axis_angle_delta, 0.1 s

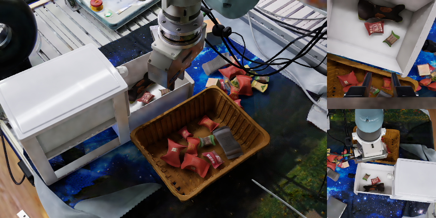R 510 31 132, 3 -3 -100, 21 -98 3, 34. Camera 123 411 724, 46 -40 -79, -65 -76 1

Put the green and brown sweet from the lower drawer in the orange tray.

position: 2.8 -0.8 0.8; rotation: -0.12 -0.07 -0.99 29.8; gripper: 3.3
